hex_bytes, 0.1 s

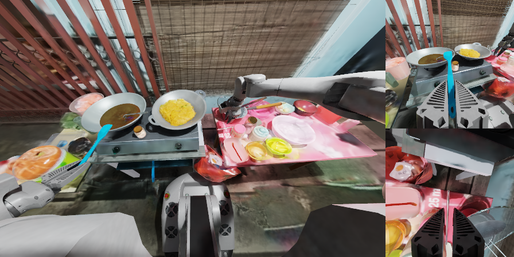R 251 612 530, 2 99 17, -23 -16 96, 27. L -469 448 155, 23 50 84, 96 0 -26, 20. Base. Head 0 54. Camera 619, -1 80 60, 100 1 0

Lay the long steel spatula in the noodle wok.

7E28048967EE7ED825C5A800800800800800800DF2800800800800800
